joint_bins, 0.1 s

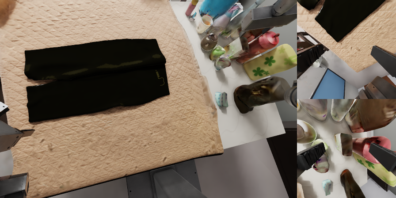R joints 161 -95 -52 -46 -70 94 -6, 689 -432 187, 13 -42 -90, -16 -90 40, 91. L joints 48 59 -77 -111 -43 143 -2, 424 541 182, 2 -2 -100, -66 -75 0, 96. Camera 356 238 646, 17 -22 -96, -18 -97 19

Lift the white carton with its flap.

130 128 133 134 127 125 124 238 128 128 128 128 128 128 128 255
